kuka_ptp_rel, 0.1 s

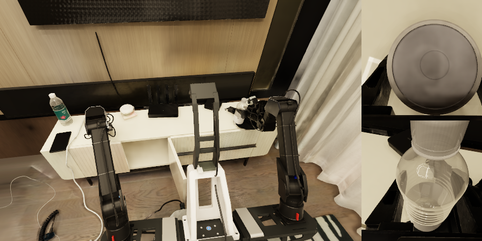R joints -10 109 -52 -72 25 -1, 541 -341 404, 93 27 -25, 28 -96 1, 49. L joints 16 119 -83 -21 -3 -7, 543 518 309, 69 24 -68, 33 -94 0, 76. Camera -294 131 1066, 75 -8 -65, -11 -99 0

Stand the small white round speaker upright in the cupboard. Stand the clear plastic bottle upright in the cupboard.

R: PTP_REL {A1 -0.01, A2 -0.40, A3 -0.08, A4 0.58, A5 0.07, A6 -0.01}
R: GRIP(43.0)
L: PTP_REL {A1 0.09, A2 -0.25, A3 0.21, A4 -0.01, A5 0.00, A6 0.02}
L: GRIP(35.8)
